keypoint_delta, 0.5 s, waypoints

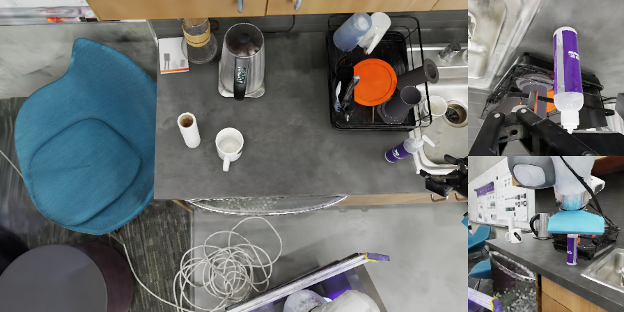R 582 949 213, -35 71 61, -87 0 -49, 88. Camera 1107, 0 97 24, 100 0 0

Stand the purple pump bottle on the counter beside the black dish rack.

R499501495495500498504501501
